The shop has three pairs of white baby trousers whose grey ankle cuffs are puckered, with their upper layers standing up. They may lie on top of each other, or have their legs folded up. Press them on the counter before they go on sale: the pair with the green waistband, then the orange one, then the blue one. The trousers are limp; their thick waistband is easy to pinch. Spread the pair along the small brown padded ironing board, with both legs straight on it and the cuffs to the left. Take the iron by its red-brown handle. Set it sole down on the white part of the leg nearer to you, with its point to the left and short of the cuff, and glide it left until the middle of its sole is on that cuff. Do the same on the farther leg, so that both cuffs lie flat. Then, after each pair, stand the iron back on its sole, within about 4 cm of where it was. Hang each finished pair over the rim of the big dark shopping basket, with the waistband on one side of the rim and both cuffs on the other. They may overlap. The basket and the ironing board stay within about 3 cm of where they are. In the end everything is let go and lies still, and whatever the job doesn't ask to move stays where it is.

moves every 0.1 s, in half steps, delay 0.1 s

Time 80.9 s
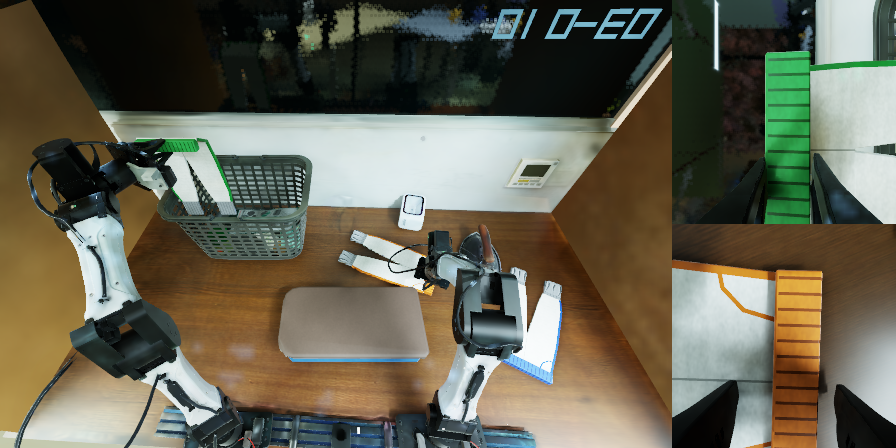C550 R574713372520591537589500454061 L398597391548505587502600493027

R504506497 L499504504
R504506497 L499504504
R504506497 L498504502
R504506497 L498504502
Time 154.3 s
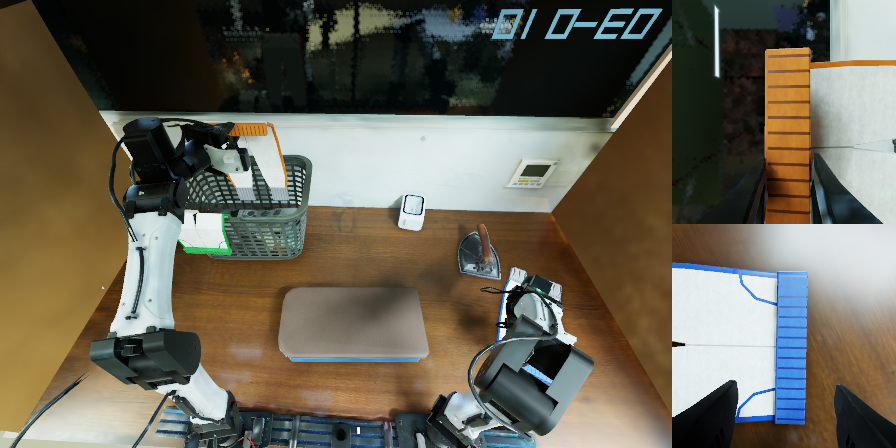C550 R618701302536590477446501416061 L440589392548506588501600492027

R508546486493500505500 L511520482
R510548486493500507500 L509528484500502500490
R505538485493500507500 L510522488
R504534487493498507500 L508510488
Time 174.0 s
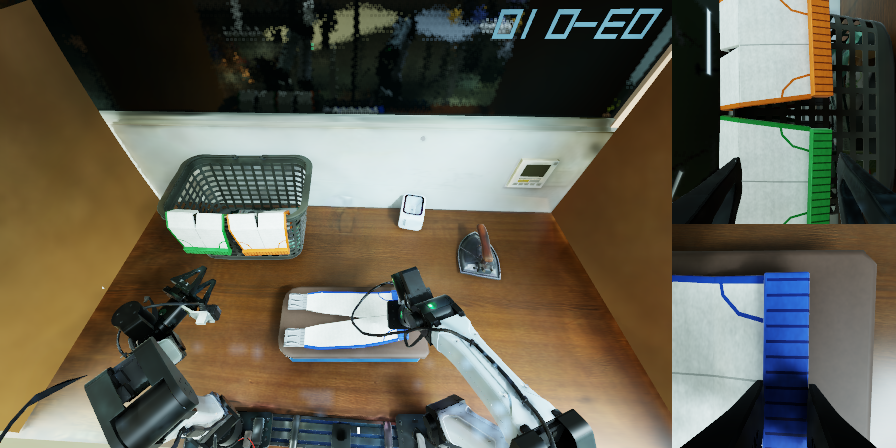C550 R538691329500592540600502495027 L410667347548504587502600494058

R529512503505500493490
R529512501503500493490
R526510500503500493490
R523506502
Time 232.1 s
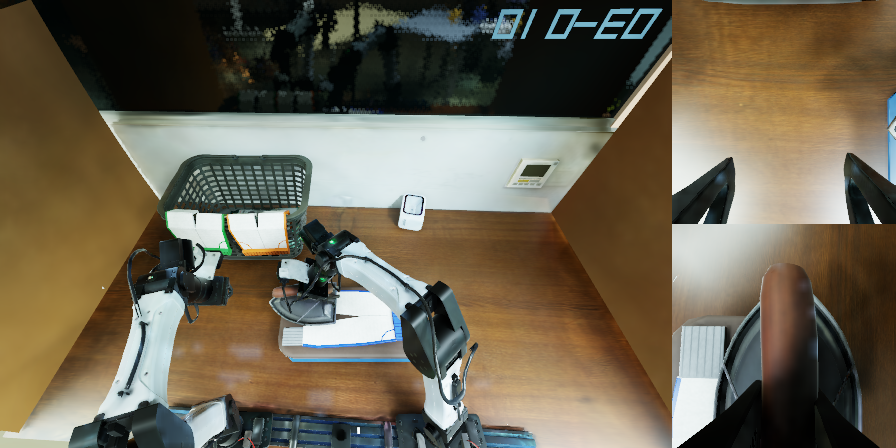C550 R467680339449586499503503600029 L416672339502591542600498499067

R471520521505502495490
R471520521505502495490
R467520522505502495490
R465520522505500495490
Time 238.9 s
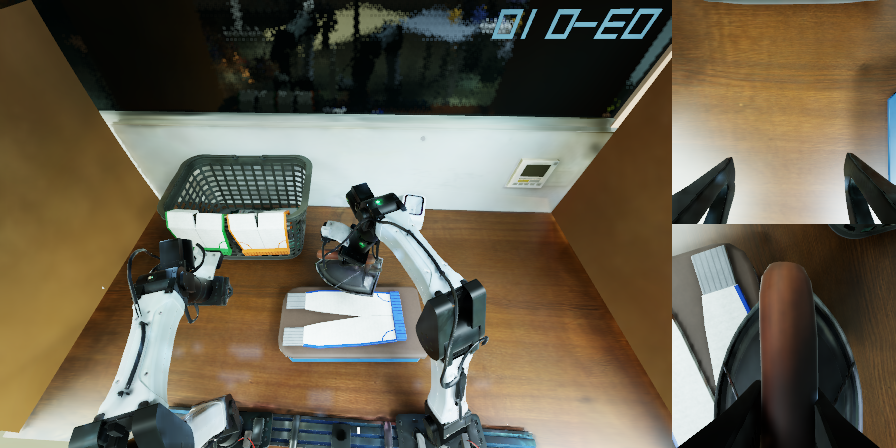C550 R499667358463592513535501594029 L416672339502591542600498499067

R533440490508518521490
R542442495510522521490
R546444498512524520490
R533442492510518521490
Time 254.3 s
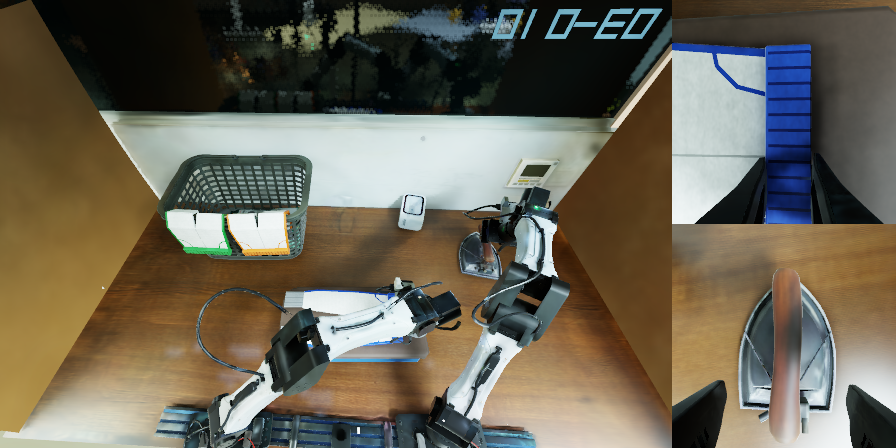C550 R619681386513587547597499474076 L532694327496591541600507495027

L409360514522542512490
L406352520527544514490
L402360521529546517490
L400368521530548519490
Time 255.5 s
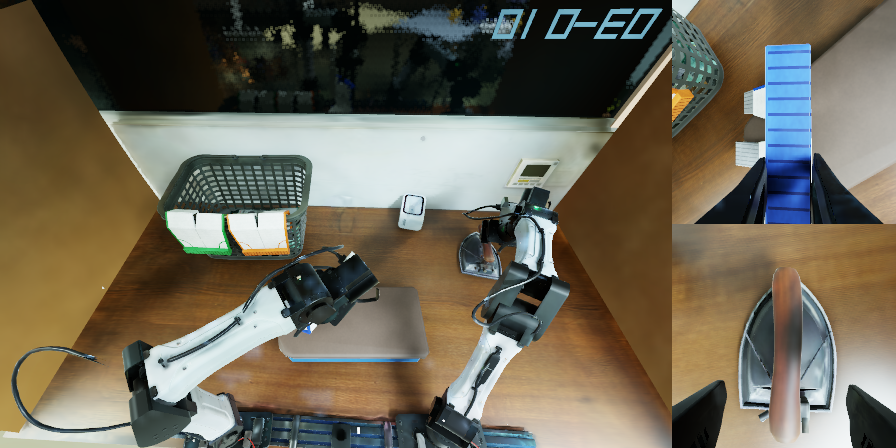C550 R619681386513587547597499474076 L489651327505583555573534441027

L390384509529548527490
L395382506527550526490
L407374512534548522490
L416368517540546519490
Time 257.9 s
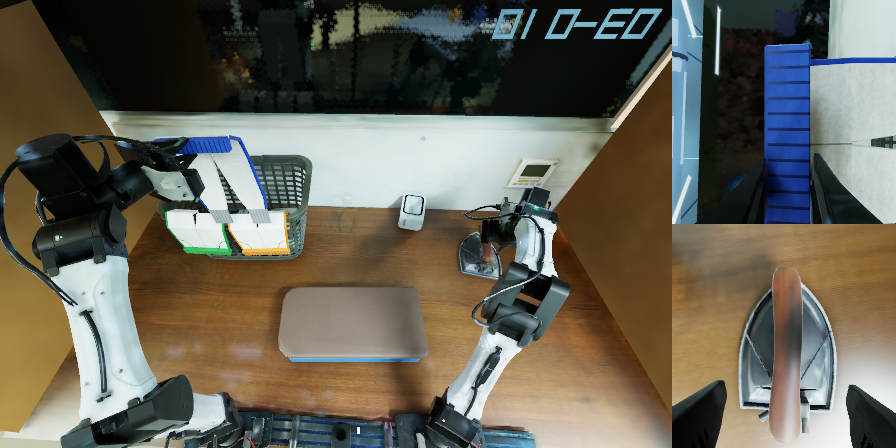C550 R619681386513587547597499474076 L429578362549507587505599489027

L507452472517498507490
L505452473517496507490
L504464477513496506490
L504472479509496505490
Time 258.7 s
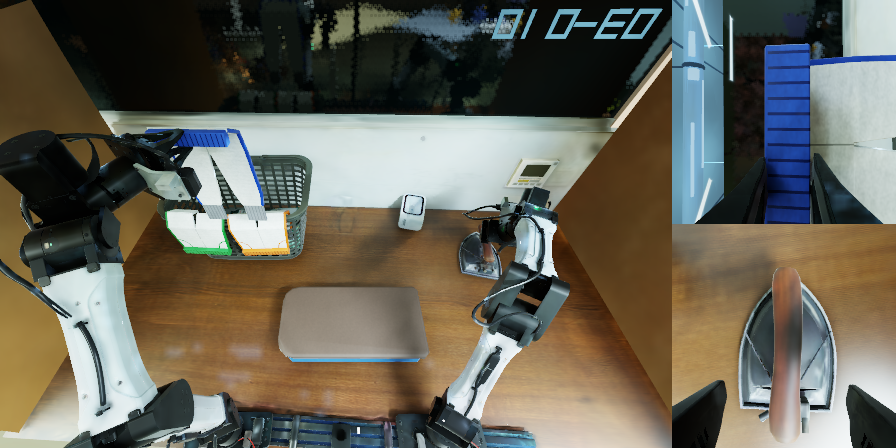C550 R619681386513587547597499474076 L430571358549501587501600498027

L495508509
L497508507
L497508507
L499508506
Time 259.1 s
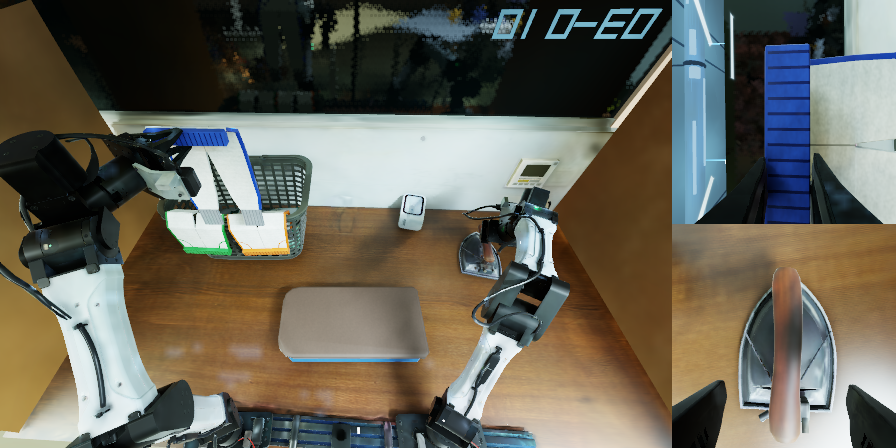C550 R619681386513587547597499474076 L430571358548501588501600498027

L499508506
L499508506
L499508506
L499508506
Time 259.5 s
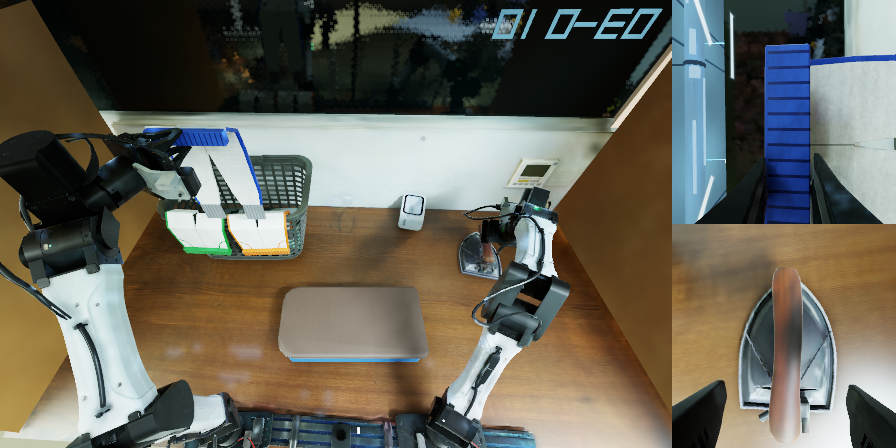C550 R619681386513587547597499474076 L430571358548501588501600498027

L499506504
L499504504
L501504504
L501504504
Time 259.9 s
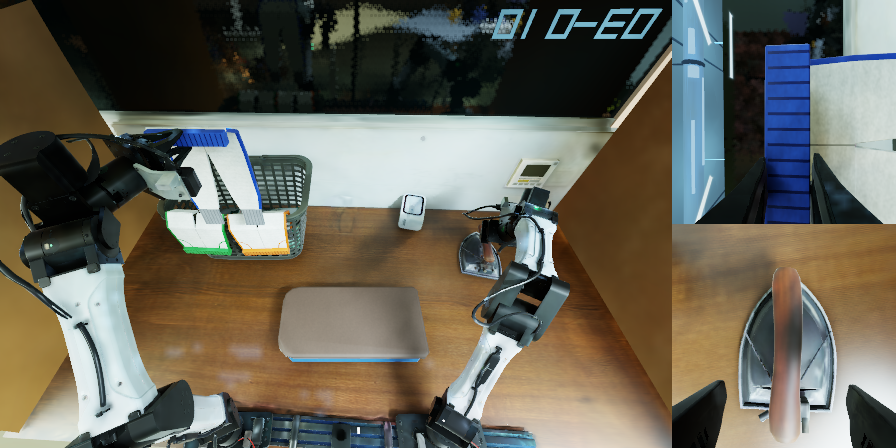C550 R619681386513587547597499474076 L430571358548502588501600497027

hold
hold
hold
hold
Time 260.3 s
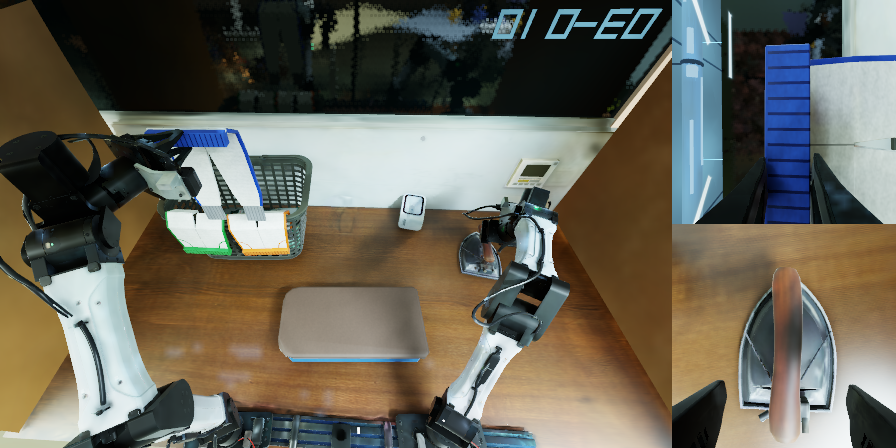C550 R619681386513587547597499474076 L430572359548502588502600497027

hold
hold
hold
hold
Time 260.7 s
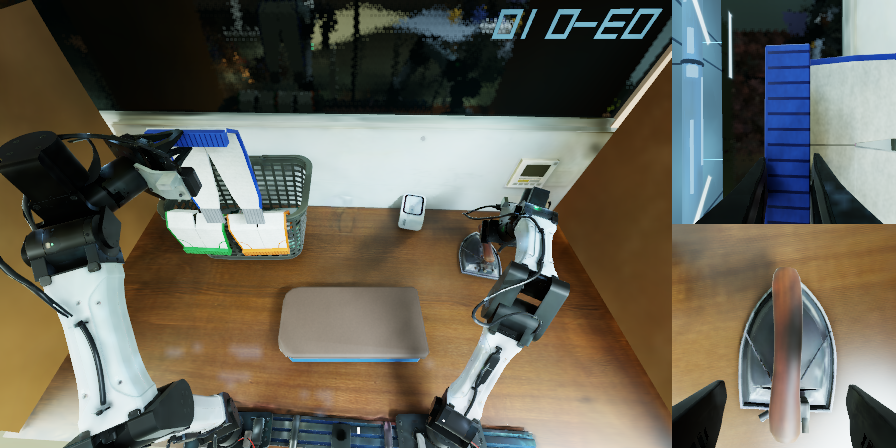C550 R619681386513587547597499474076 L430572359548502588502600497027

hold
hold
hold
hold
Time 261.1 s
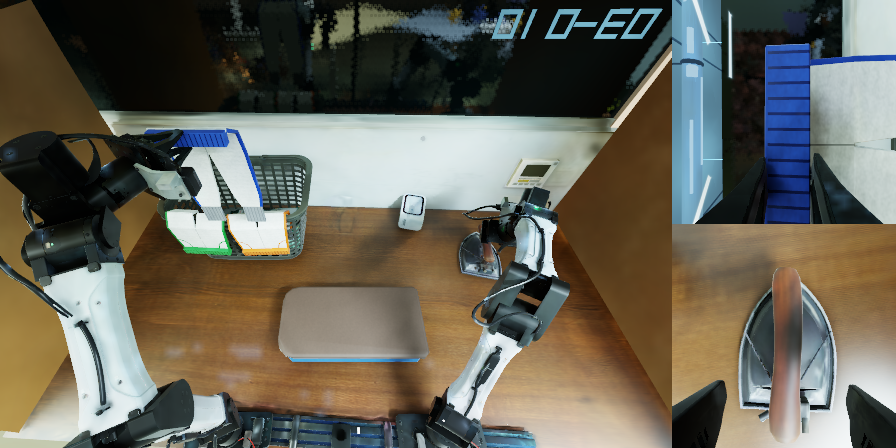C550 R619681386513587547597499474076 L430572359548502588502600497026

hold
hold
L495500509
L493500517
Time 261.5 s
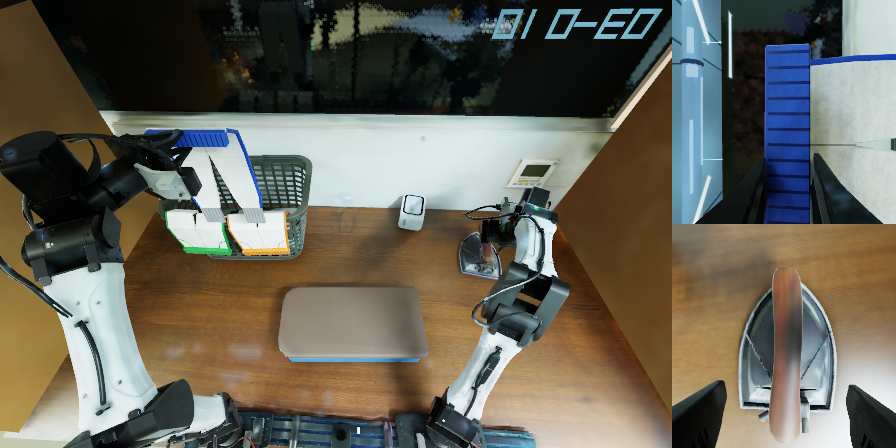C550 R619681386513587547597499474076 L430572359548502588502600497026

L487500541504500501490
L484496558508500501490
L481492566510500500490
L482490570508500501490
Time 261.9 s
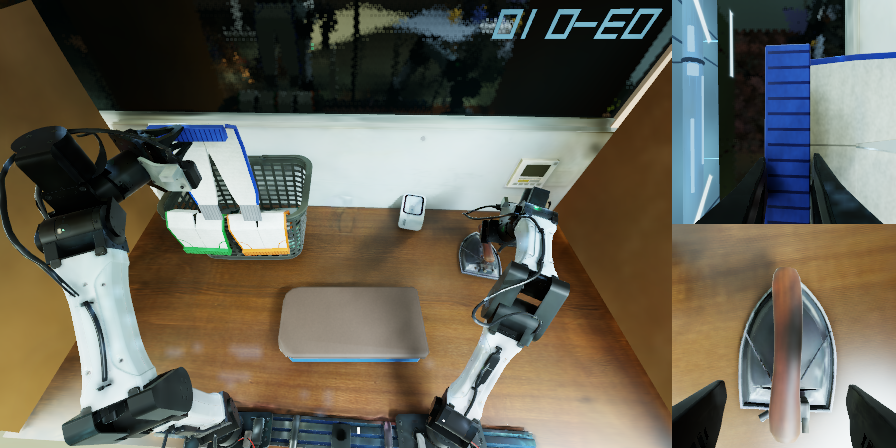C550 R619681386513587547597499474076 L426574367548501588502600498026

L486484569510502500490
L487480567512502500490
L487482567512502500490
L487482567510500500490
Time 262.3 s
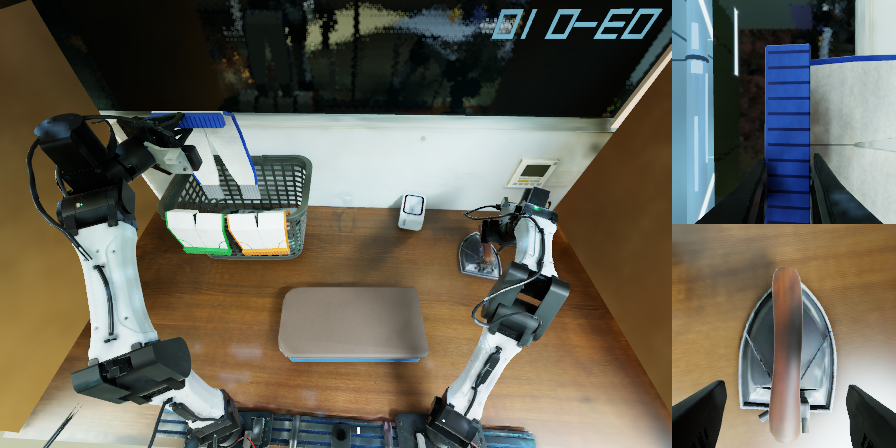C550 R619681386513587547597499474076 L422575381548497588502600502026

L491498552506500501490
L495510539
L501530516498502502490
L507554503492502501490
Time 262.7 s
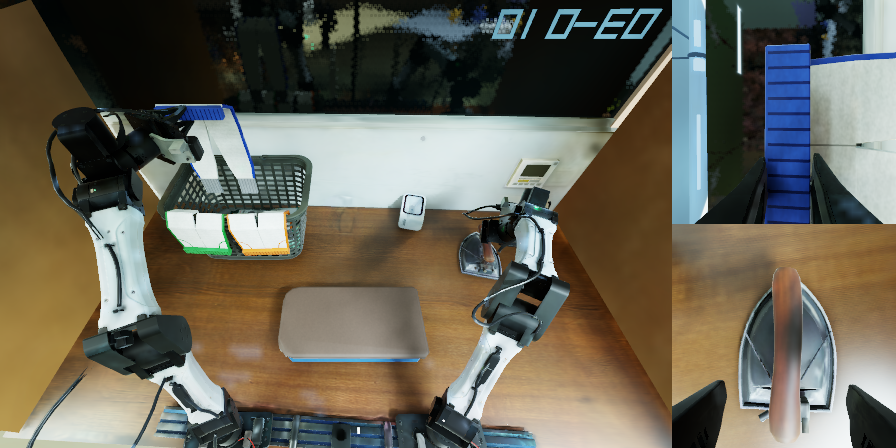C550 R619681386513587547597499474076 L418578391547495588502600504026

L509576494488502502490
L513564480491502506490
L516544463497502509490
L516536455504502510490
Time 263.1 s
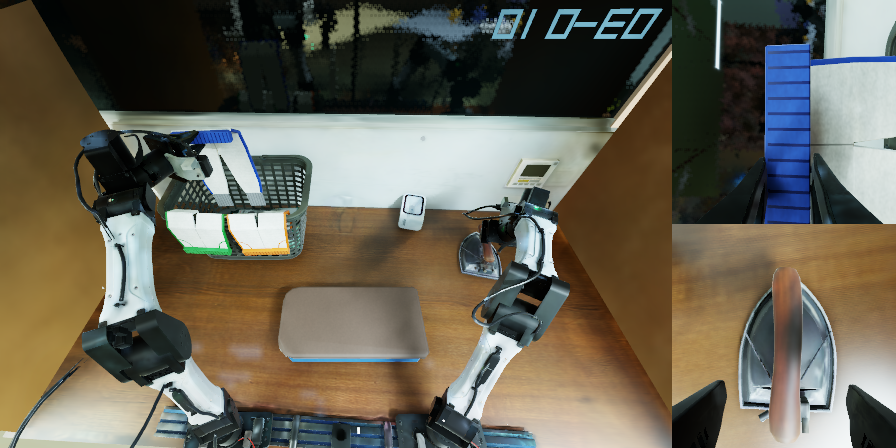C550 R619681386513587547597499474076 L417595394547505588506599491026

L513536445506502509490
L510540439505502507490
L507542434507502507490
L505540432507502507490
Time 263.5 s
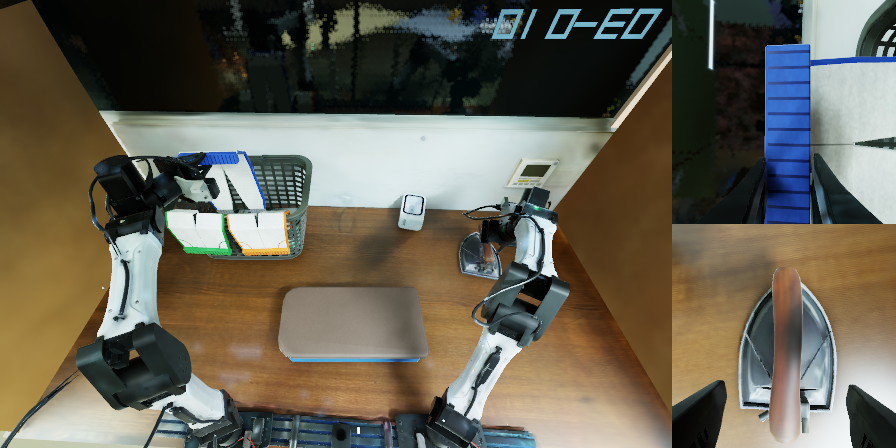C550 R619681386513587547597499474076 L419606388547506588505599490026

L506542430507504507490
L508542432507506507490
L508540428505506507490
L509538425505506507490
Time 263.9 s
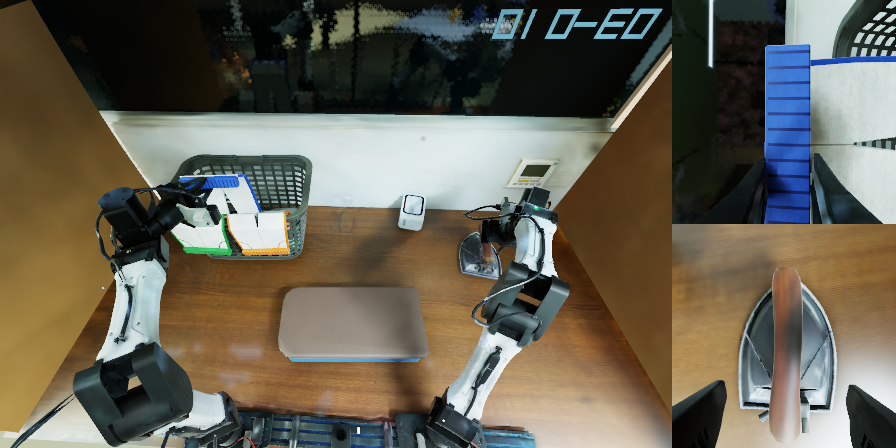C550 R619681386513587547597499474076 L418617379546506589505599491026

L509530421507506507490
L510526417507508507490
L510528417507508507490
L510530419507508507490
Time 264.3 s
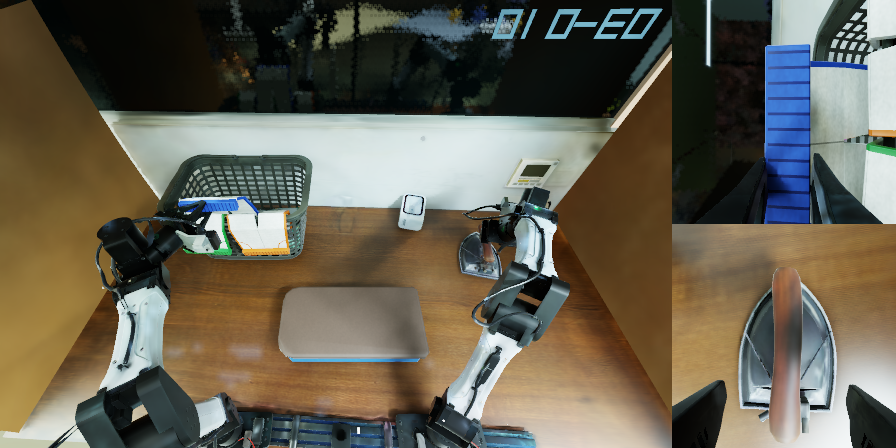C550 R619681386513587547597499474076 L417627366545506589505599491026

L512540429507508505490
L511548437505508505490
L511560447503508506490
L511566456503508506490
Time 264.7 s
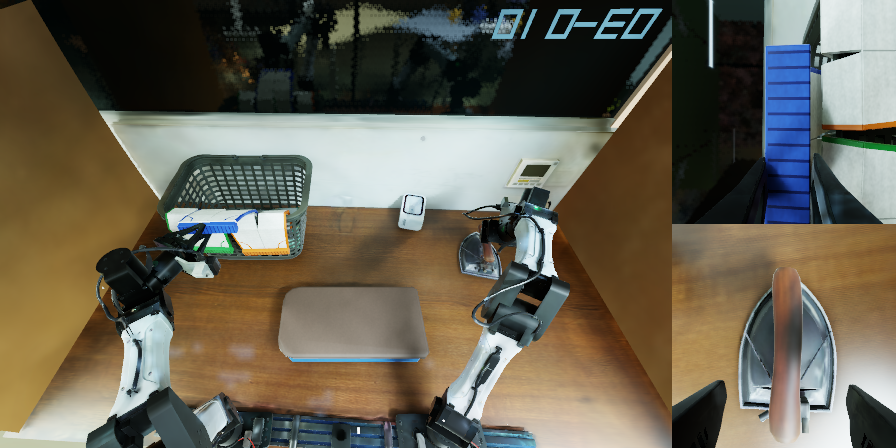C550 R619681386513587547597499474076 L417635357545505589504600492026

L510568464503508506490
L511572468503508504490
L511572482503506504490
L511578494500506502490
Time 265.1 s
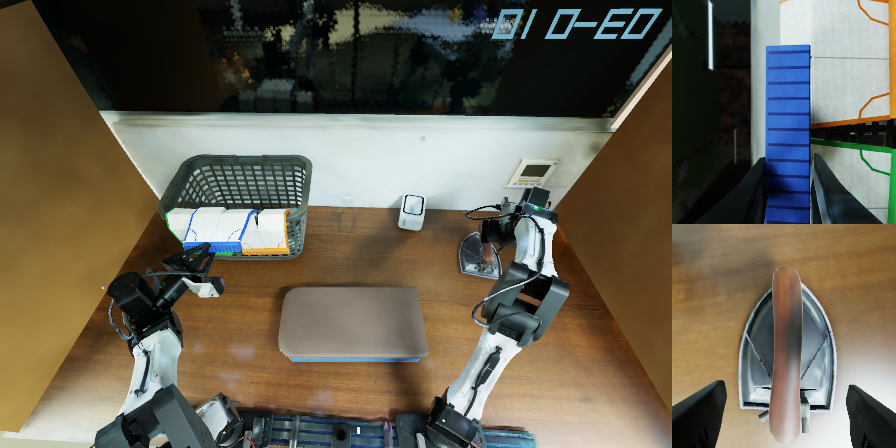C550 R619681386513587547597499474076 L417648352545504589502600495026

L510584510498506500490
L509588519496506499490
L509580531496506499490
L510570535496504499490
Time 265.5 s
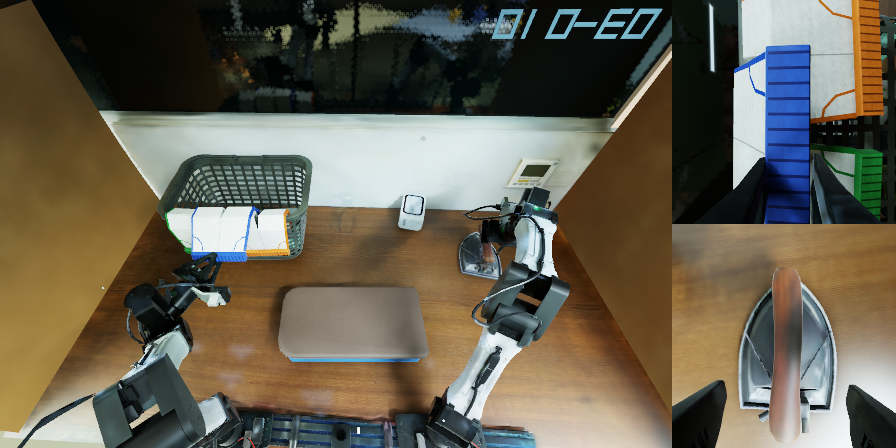C550 R619681386513587547597499474076 L417659355546503589502600496026

L509552529
L509540527
L509530527
L507526527
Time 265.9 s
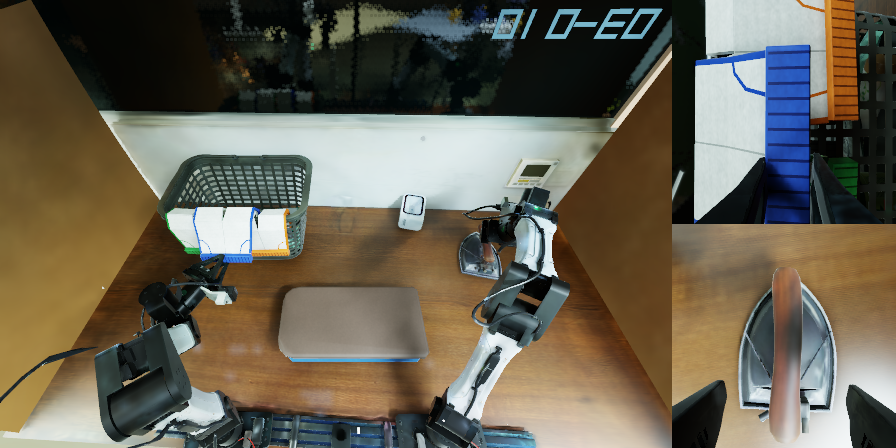C550 R619681386513587547597499474076 L418667359547504588502600495026

L504516526
L502508524
L502500524
L502498524
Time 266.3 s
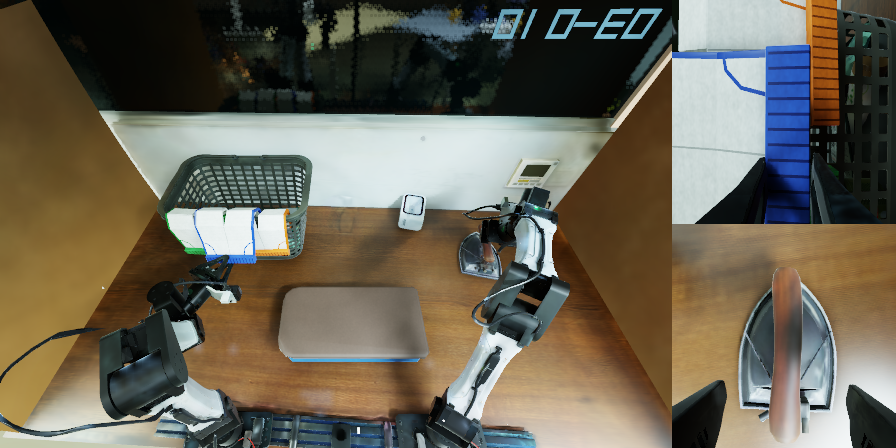C550 R619681386513587547597499474076 L419672362547505588503600492026

L502498524
L502500524
L501498520
L501494516
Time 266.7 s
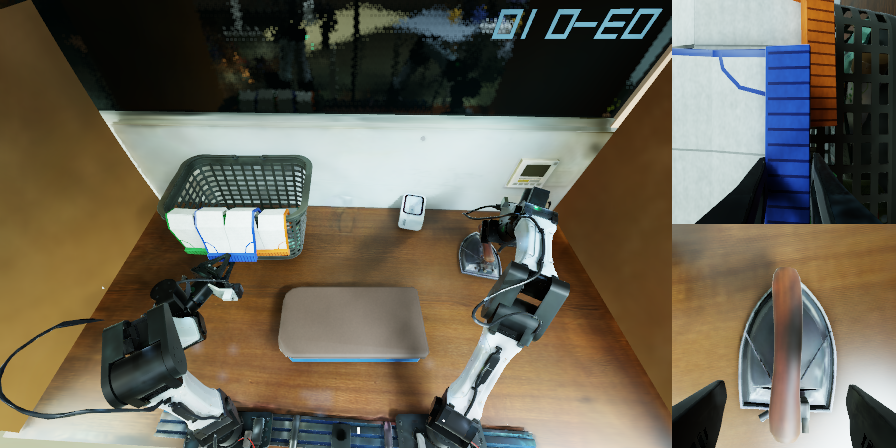C550 R619681386513587547597499474076 L419673364547505588503600492026

L500490512
L500488512
L502490512
L502490512
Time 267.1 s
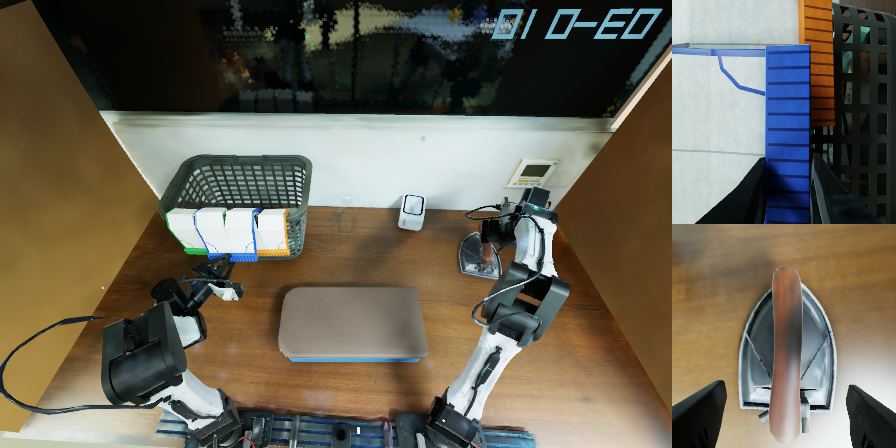C550 R619681386513587547597499474076 L419673365547505588503600492026

L501492508
L501496504
hold
hold
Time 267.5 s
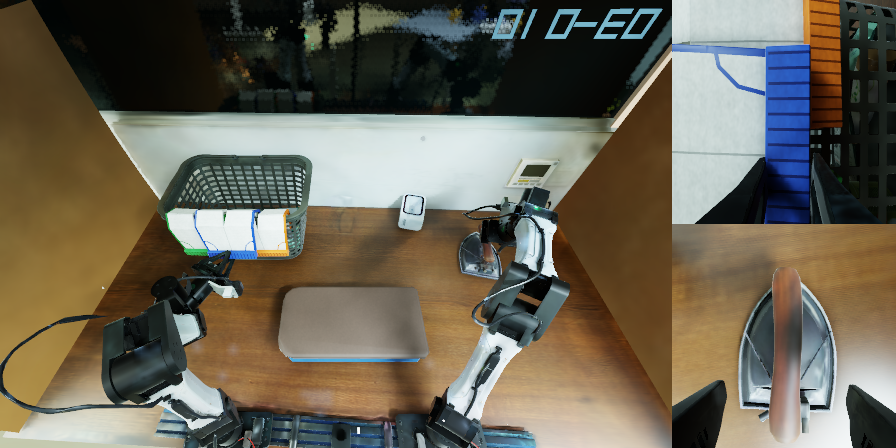C550 R619681386513587547597499474076 L419672366547504588502600494026

hold
hold
hold
hold
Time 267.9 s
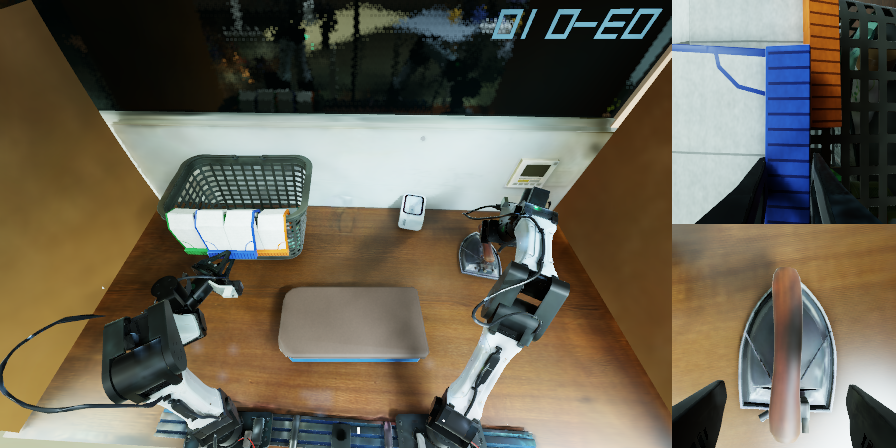C550 R619681386513587547597499474076 L419672366547504588502600494026

L500500500500500500533
L500500500500500500533
L500500500500500500525
hold
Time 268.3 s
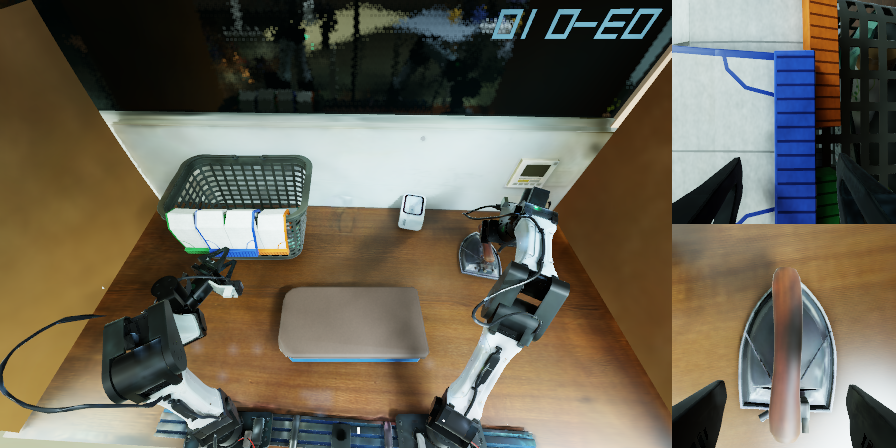C550 R619681386513587547597499474076 L419672366547504588502600494058

hold
hold
L497500492
L491500483
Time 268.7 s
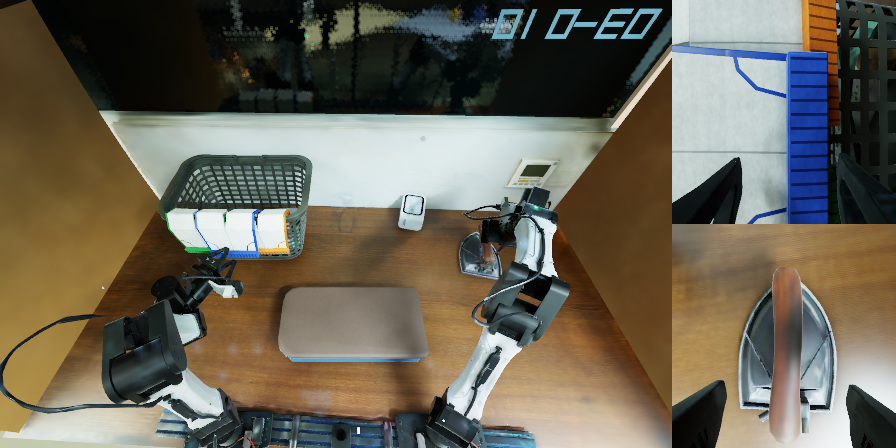C550 R619681386513587547597499474076 L419672366547504588502600494058

L479498461
L471498440
L473490424
L483482426500506500500
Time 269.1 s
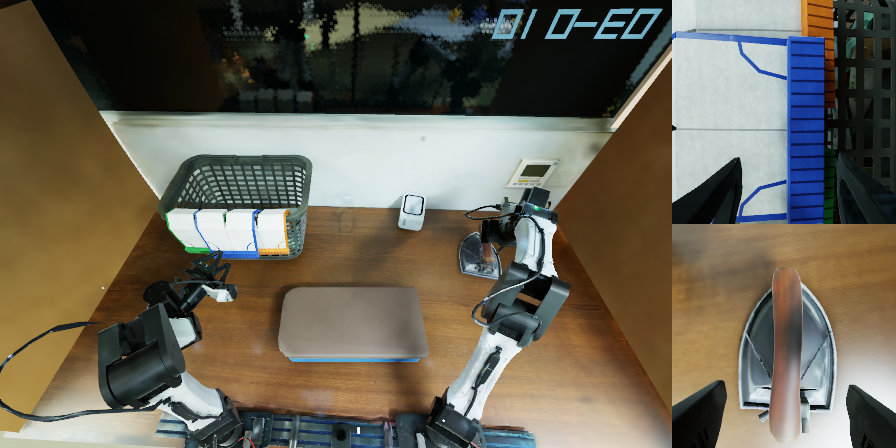C550 R619681386513587547597499474076 L414672362545505589502600494058

L493482438500508502500
L496474440500508502500
L495468434500508500500
L496466440502506502500
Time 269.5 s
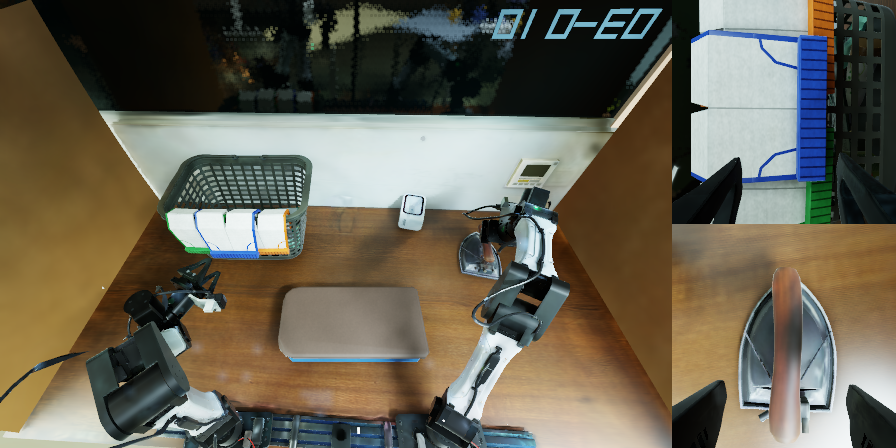C550 R619681386513587547597499474076 L410668354545505589503600492058

L502474451504506501500
L509490468502506502500
L510502478
L509506482
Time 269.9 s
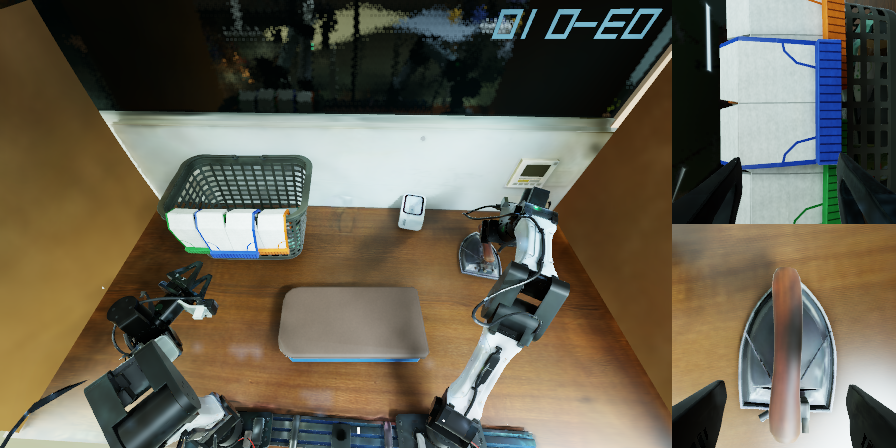C550 R619681386513587547597499474076 L408664349547504588501600494058

L507506484
L507506484
L505506485
L506504489
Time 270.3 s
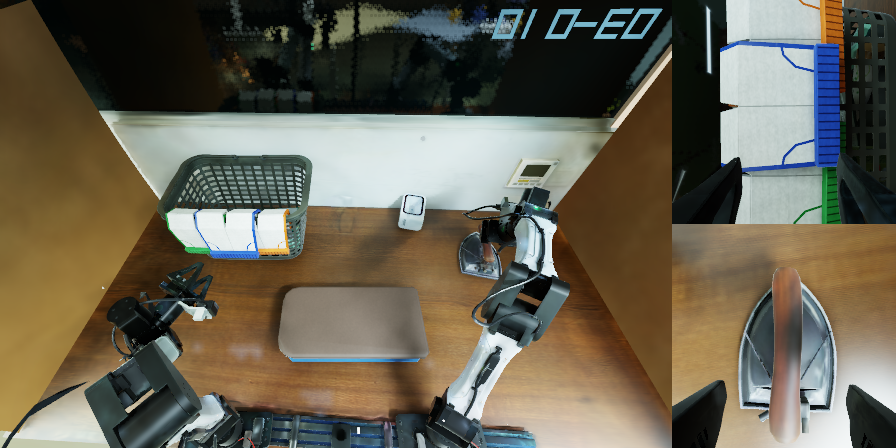C550 R619681386513587547597499474076 L409664348547504588501600494058

L503502493
L503502495
hold
hold
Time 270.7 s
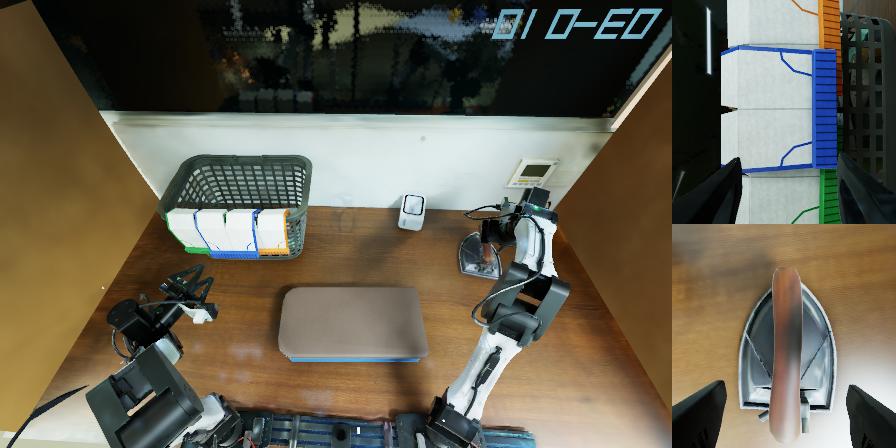C550 R619681386513587547597499474076 L409664347548504588502600494058

hold
hold
hold
hold
